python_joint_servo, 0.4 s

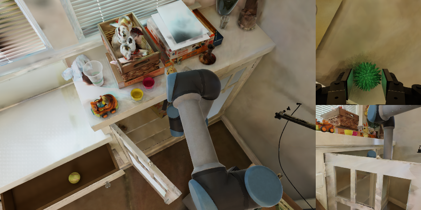R joints -210 1 92 -221 -107 -68, 568 -256 33, 35 -55 -76, 41 -64 65, 36. Camera 158 291 1256, 35 -31 -89, -65 -76 1
arm.servo_j([-3.662, 0.026, 1.609, -3.857, -1.876, -1.191])
arm.gripper.move(0.036)

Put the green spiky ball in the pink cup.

arm.servo_j([-3.664, 0.028, 1.604, -3.851, -1.875, -1.192])
